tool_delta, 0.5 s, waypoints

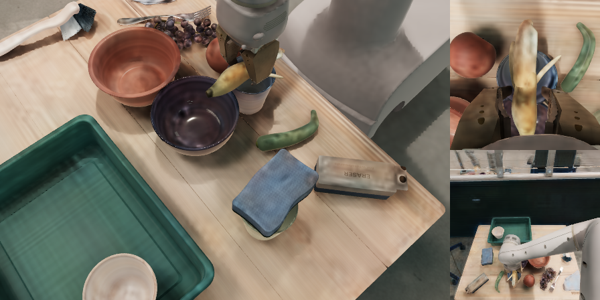R 30 496 400, 0 100 0, 65 0 -76, 59. Camera 597, 0 89 46, 100 0 0

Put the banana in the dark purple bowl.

R500500500500500500449
